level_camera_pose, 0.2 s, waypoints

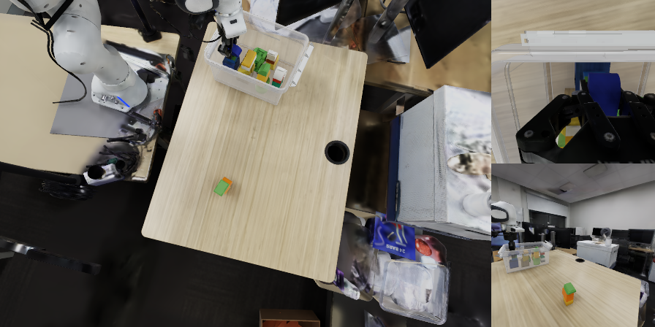R -53 784 600, 0 100 0, 41 0 91, 32. Camera 876, 0 98 22, 100 0 0
R487696400500600500541500591032

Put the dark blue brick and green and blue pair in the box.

R486696400500600499541500591000
